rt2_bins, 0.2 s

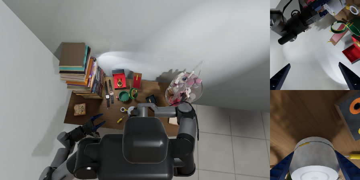R 279 14 36, 16 21 -97, -77 63 1, 86. L 206 230 203, 53 -85 1, 58 36 -73, 100. Camera 70 10 1239, 32 -1 -95, 1 -100 1

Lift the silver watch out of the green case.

0 129 127 119 128 127 129 69 128 128 128 128 128 128 0
